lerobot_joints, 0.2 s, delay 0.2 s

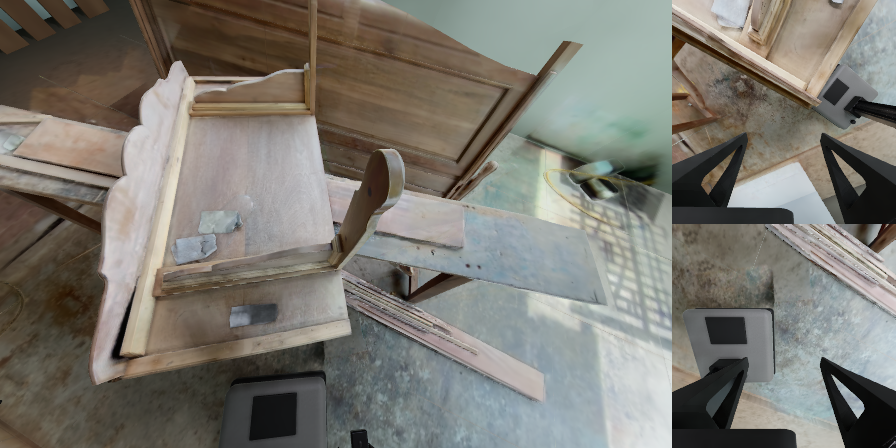R joints 56 34 17 -128 18 58 -5, 180 -300 -177, 18 -1 -98, 0 -100 1, 89. L joints -52 67 -47 -109 20 57 -57, 505 286 202, 12 -18 -98, -83 -56 1, 89. Torso joints 644. Base. Camera 574 -189 586, 39 -11 -91, -5 -99 10
{"right_j1.pos": 55.8, "right_j2.pos": 34.3, "right_j3.pos": 17.2, "right_j4.pos": -128.2, "right_j5.pos": 17.7, "right_j6.pos": 57.7, "right_j7.pos": -5.1, "right_grip.pos": 99, "left_j1.pos": -52.1, "left_j2.pos": 67.2, "left_j3.pos": -46.7, "left_j4.pos": -109.0, "left_j5.pos": 20.5, "left_j6.pos": 56.7, "left_j7.pos": -57.2, "left_grip.pos": 99, "t1.pos": 643.8, "forward.pos": 0.0, "left.pos": 0.0, "turn_left.pos": 0.0}

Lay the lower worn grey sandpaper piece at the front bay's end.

{"right_j1.pos": 55.7, "right_j2.pos": 35.7, "right_j3.pos": 16.8, "right_j4.pos": -127.9, "right_j5.pos": 20.0, "right_j6.pos": 57.2, "right_j7.pos": -3.5, "right_grip.pos": 99, "left_j1.pos": -53.9, "left_j2.pos": 66.9, "left_j3.pos": -49.4, "left_j4.pos": -109.9, "left_j5.pos": 13.8, "left_j6.pos": 48.5, "left_j7.pos": -63.9, "left_grip.pos": 99, "t1.pos": 643.8, "forward.pos": 0.0, "left.pos": 0.0, "turn_left.pos": 0.0}
